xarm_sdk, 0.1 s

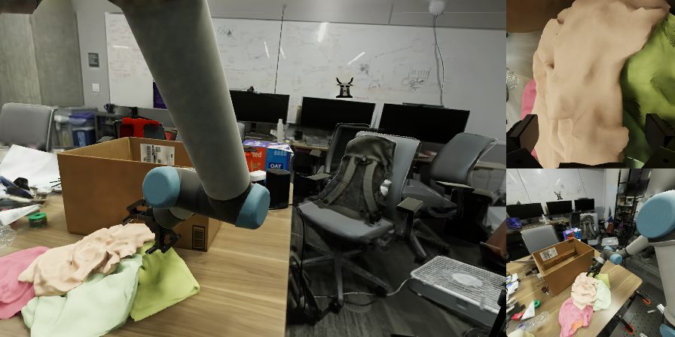R 590 -13 94, 25 69 -67, -23 -63 -74, 85. Camera -26 -200 456, 95 -16 -26, -14 -99 7
arm.set_servo_cartesian([589.8, -13.3, 93.9, -132.4, 0.0, -19.8])
arm.set_gripper_position(850)

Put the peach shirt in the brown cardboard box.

arm.set_servo_cartesian([596.7, 9.4, 70.6, -131.7, -0.1, -19.5])
